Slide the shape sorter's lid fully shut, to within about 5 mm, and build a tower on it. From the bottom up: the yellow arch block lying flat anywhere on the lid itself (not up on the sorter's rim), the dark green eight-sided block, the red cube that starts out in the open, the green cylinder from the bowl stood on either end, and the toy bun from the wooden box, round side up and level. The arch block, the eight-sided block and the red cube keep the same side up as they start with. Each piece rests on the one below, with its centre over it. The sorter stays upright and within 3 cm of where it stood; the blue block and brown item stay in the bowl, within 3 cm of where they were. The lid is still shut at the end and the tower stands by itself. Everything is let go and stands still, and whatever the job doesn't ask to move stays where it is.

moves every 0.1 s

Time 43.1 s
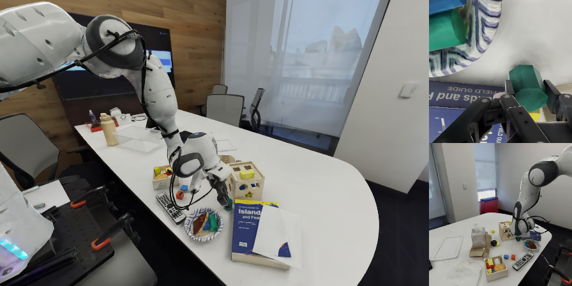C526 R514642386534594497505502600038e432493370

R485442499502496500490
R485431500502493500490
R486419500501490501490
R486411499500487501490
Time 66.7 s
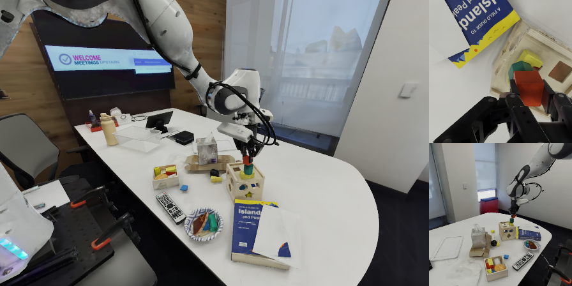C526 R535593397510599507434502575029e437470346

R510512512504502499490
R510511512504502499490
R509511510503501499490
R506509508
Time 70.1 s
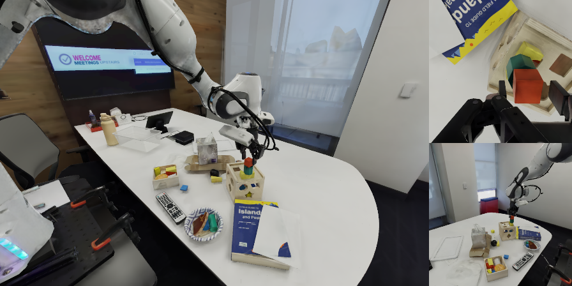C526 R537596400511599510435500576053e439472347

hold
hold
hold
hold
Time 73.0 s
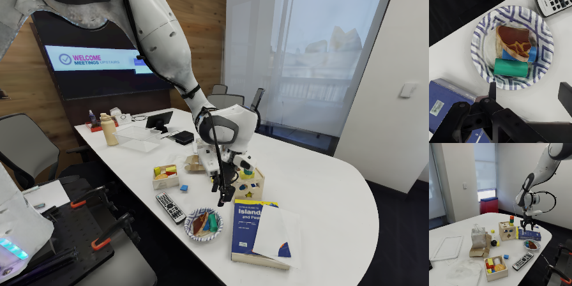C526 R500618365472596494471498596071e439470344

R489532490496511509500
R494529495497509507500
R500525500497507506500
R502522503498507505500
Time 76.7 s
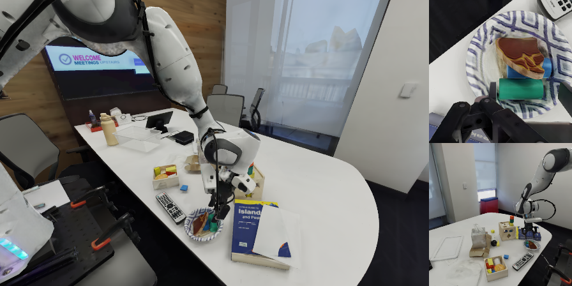C526 R496633363462592493482500598071e446482346

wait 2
R501501499
R503508500
R504514501
R503519501
R503523501
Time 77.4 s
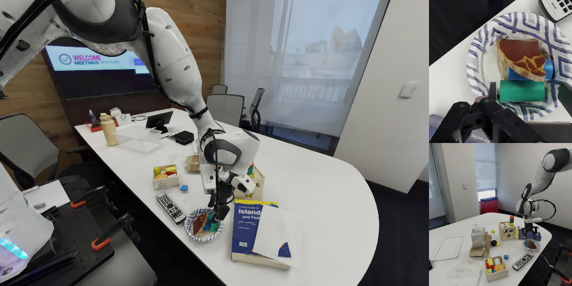C526 R496634362462592492481500598071e446483346

R503525501
R503525502
R504523504
R504521504
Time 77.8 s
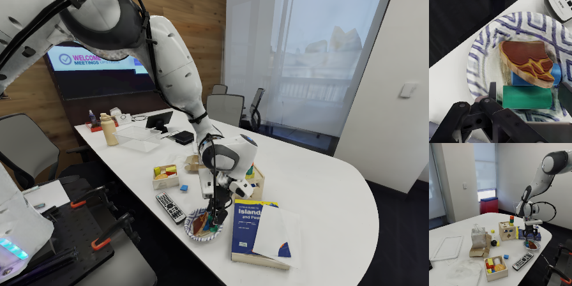C526 R494638361462592491481501598071e446485347

R504520504
R504519504
R504517504
R505515504
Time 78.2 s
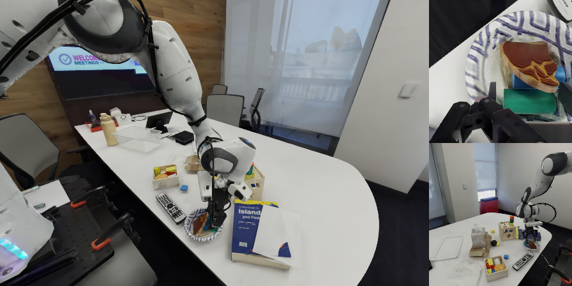C526 R493641361462592491481502598071e447486347

R506512505
R507511505
R507510505
R506510505
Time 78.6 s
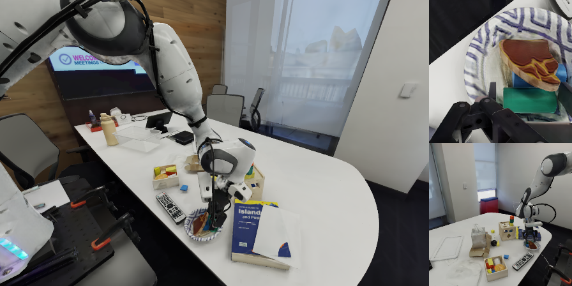C526 R494642361463592491481502598071e447487347

R504508504
R503505503
R502502502
hold
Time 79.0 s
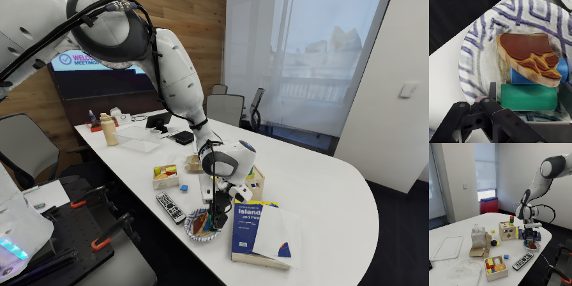C526 R495644362463593492482501598071e448489348

R500498500
R499498499
R498498499
R498498500
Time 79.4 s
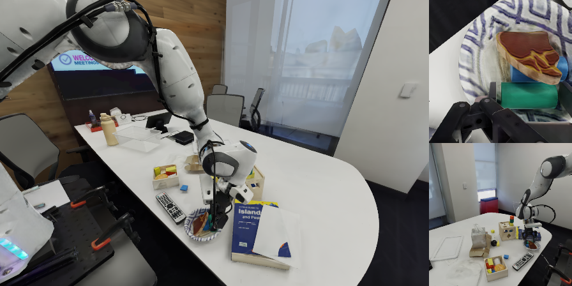C526 R495644362463593493482501598071e448490347

R498498500
R498498500
R498498499
R498498499
R498498499
R498498499
R498498499
R498498499
R498498499
R498498499
R498498499
R499498499
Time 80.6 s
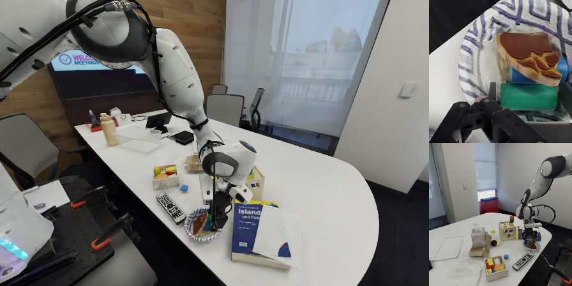C526 R495644362463592493481500598071e448489347

R499498500
hold
hold
hold
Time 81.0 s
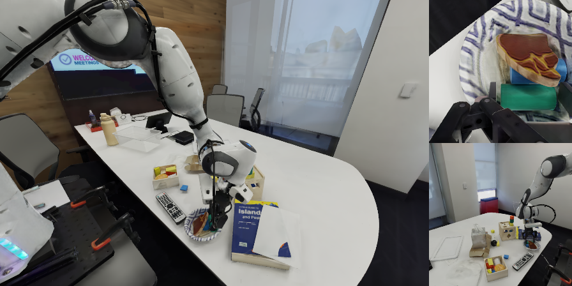C526 R495643362463593493482500598071e448489347

hold
hold
R500500500500500500460
R500500500500500500460
R500500500500500500460
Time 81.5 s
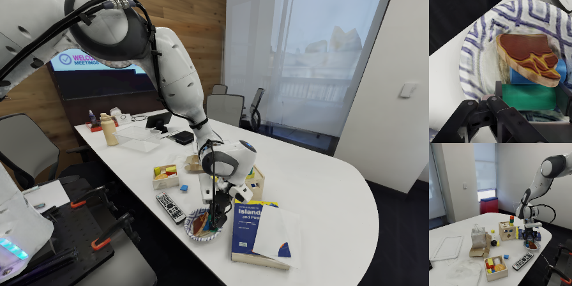C526 R495643362463593493482500598060e448489347

R500500500500500500460
R500500500500500500460
R500500500500500500460
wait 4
R502490500
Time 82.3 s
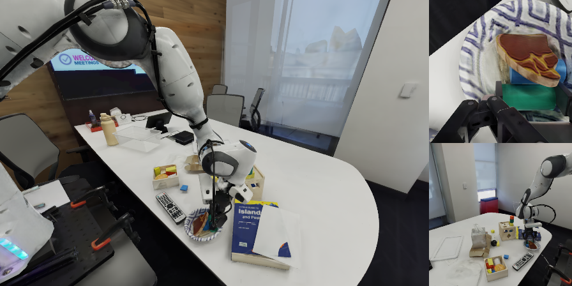C526 R495643362463592493482500598060e448488347

R503479501
R505467501500501499490
R505457501
R503448506500504497490
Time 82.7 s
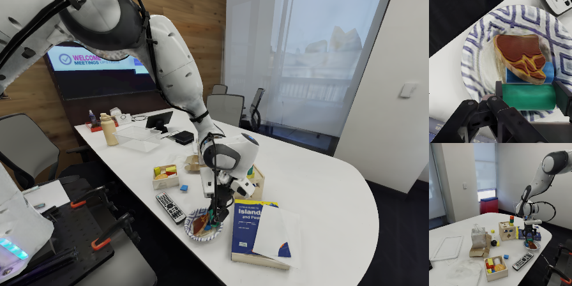C526 R496636363463593494482499598060e446483346

R500442511499506495490
R494449522498507495490
R488457531498508495490
R487472527498507496490
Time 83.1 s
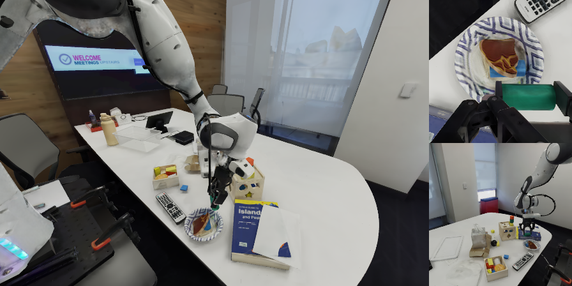C526 R496621370466594497486498599060e440473346

R485488530497507496490
R486499532497507495490
R487506537498508494490
R493507528498507494490
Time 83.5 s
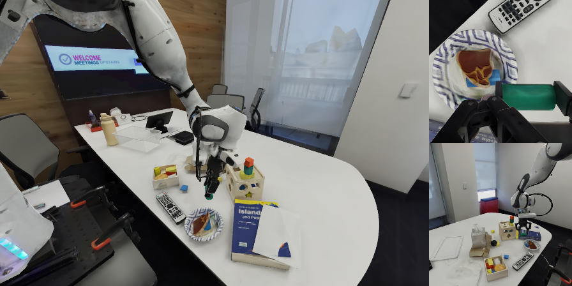C526 R490619380468595498490499600060e435470349

R493512530499507494490
R494517532499508494490
R492523537499508493490
R495523532499507494490
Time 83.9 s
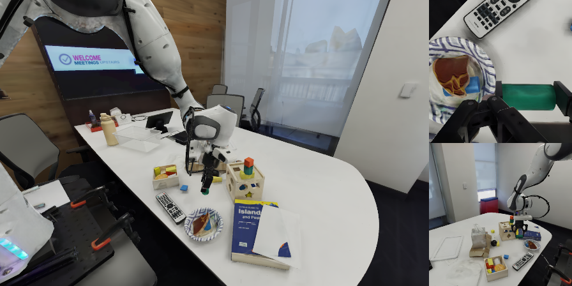C526 R486621389472596499495499600060e433471353

R495530532499507494490
R496535531499508494490
R497538532499509493490
R500534527499507494490
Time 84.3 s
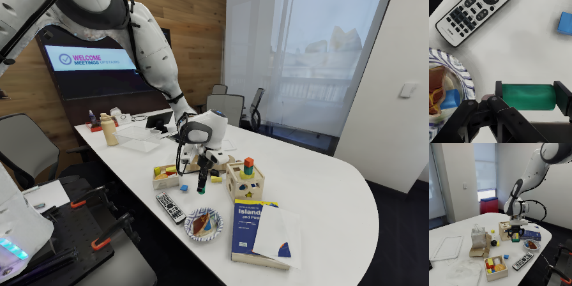C526 R482628397475597500500500600060e432475358

R503534523499506494490
R507533519499506495490
R509532516500506495490
R510527514500505496490
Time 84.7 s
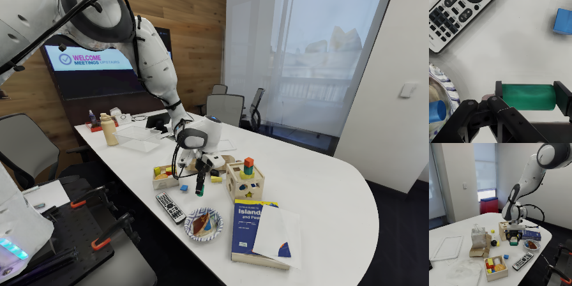C526 R480635400478598500503500600060e432480362

R510525512500504497490
R510523510500504497490
R510521510500504497490
R510520509500503497490
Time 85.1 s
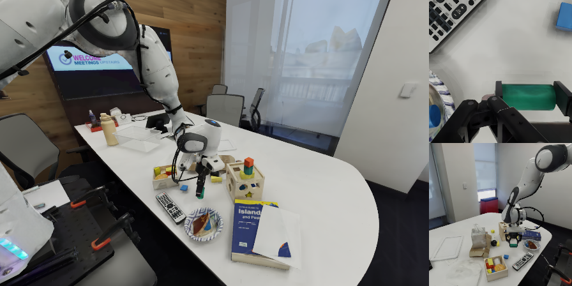C526 R480639401479598500504501600060e433483363

R509520509500503498490
R509520509500503498490
R509520509500503498490
R509518509501503498490
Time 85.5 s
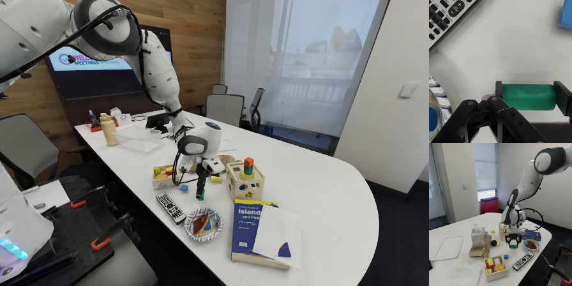C526 R480642401478598500504501600060e434485364

R509515509501503497490
R509512509501503497490
R508510508501503498490
R508509508501503498490
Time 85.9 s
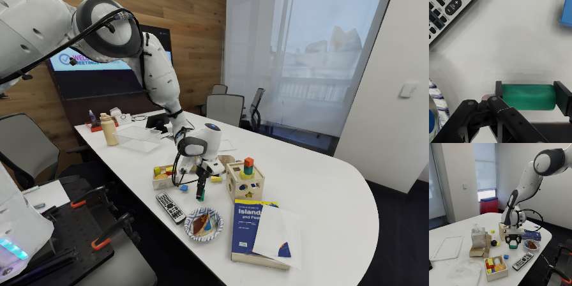C526 R481643401479598500505501600060e434486364

R508509508500503498490
R507509506
R505507504
R503505502
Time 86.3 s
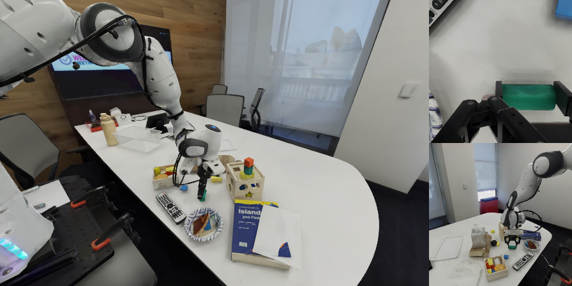C526 R482645403481598501507500600060e435488365

R502502500
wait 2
R499499498
R499499498
R499499498
R499499498
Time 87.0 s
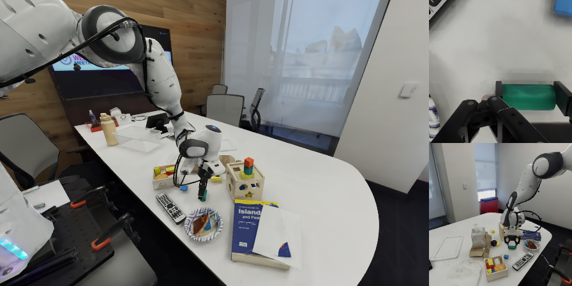C526 R483646404481598501507500600060e435489365

R499499498
R499499498
R499499499
R499499499
R499499499
R499499499
R499499499
R499499499
R499499499
R499499499
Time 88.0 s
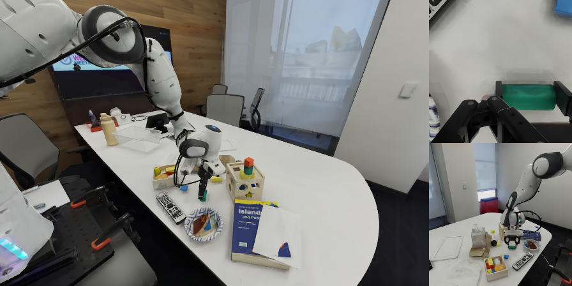C526 R483646403481598501507501600060e435489365

R499499499500500500518
R499499499500500500518
R499499499500500500518
R499499499500499500512
